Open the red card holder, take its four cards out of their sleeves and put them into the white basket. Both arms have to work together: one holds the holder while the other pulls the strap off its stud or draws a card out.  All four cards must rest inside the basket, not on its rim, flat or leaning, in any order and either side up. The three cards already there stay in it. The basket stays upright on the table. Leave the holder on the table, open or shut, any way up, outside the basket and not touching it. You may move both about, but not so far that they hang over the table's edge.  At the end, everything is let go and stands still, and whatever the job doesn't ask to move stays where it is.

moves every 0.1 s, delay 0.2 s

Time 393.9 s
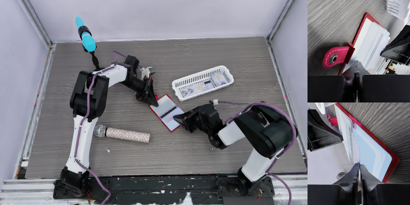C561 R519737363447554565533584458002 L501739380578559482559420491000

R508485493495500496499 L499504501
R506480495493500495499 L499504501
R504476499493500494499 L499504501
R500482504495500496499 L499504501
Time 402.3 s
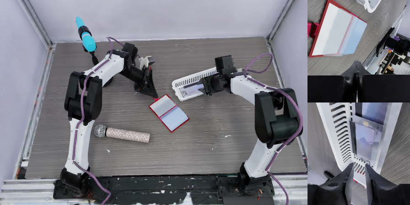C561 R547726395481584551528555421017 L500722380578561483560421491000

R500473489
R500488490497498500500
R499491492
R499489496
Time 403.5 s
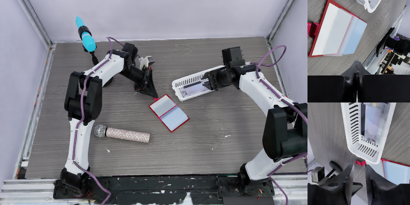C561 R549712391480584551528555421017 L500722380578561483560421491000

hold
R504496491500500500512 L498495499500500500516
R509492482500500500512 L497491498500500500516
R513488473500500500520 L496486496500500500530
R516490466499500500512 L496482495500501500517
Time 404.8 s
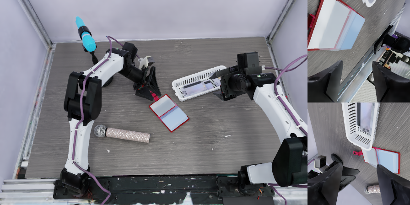C561 R555701379480581555528559424058 L500719378577561481561421494056

R504510484495500500500 L495476499505501498500
R505512484495500500500 L496475499506501498500
R504513485495500499500 L496476499505501498500
R503514487495500499500 L497478499505501498500
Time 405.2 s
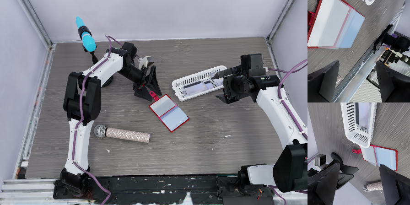C561 R557699376480581556528559424062 L499719378577561480561421495062

R502514490495500499500 L497480500505501498500
R502516492495500500500 L497481500505501498500
R501516493495500500500 L497481500505501498500
R501516493495500500500 L497481500505501498500
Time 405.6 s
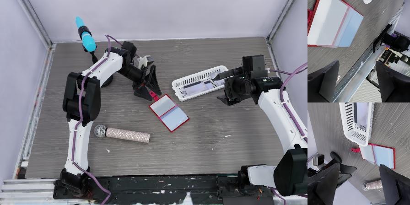C561 R557699374480581556528559424062 L499717378577561481561421494062

R501515494495500500500 L497482500505501498500
R501513495496500500500 L498487501504501499500
R500508497 L500495501
R500505499
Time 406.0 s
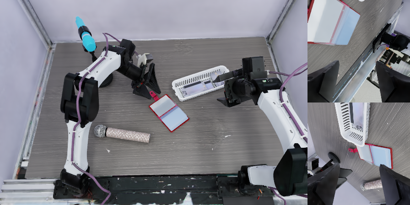C561 R558701373480582554528557423062 L498713378577561483560421491062

R500503500 L500505499
R500502501 L500506499
R500502501 L500505499
R500502501 L501505499
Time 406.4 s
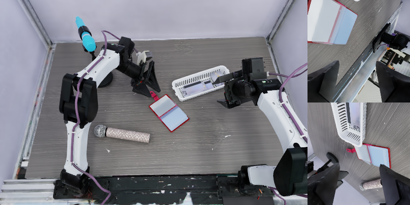C561 R558702372480583552528556422062 L498711378578561483560421489062

L501505499
L500505500
L500505500
L500505500
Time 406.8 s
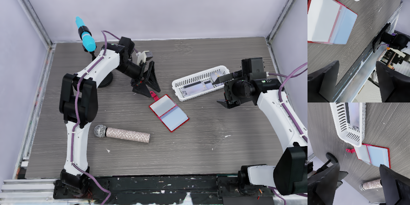C561 R558703372480583552528556422062 L498711378578561483560421489062

L500505500
L500505500
L501505499
L500504500
L500503499
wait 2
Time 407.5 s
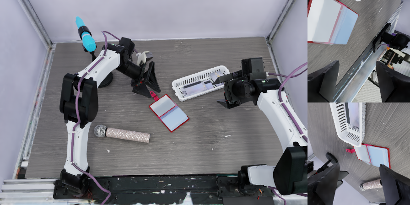C561 R558703372480583552528555422062 L498712378577561483560421490062

hold
hold
hold
hold
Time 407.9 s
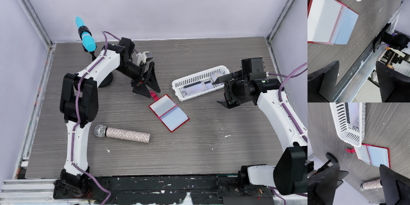C561 R558703372480583552528555422062 L498712378577561483560421490062

done
